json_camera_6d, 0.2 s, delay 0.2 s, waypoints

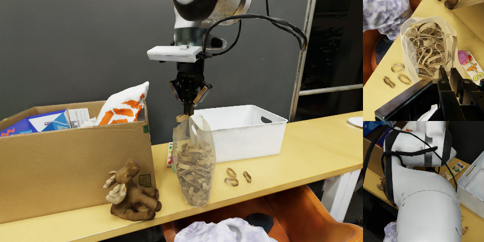R 22 -31 528, -1 93 37, -80 -24 55, 11. Camera 427, -4 -94 -34
{"arm": {"position": [0.022, -0.031, 0.528], "rotation": [-0.601, 0.289, -0.745, -0.799, -0.235, 0.554], "gripper": 0.011}}

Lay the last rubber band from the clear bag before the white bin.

{"arm": {"position": [0.027, -0.032, 0.528], "rotation": [-0.604, 0.289, -0.742, -0.797, -0.233, 0.557], "gripper": 0.000}}
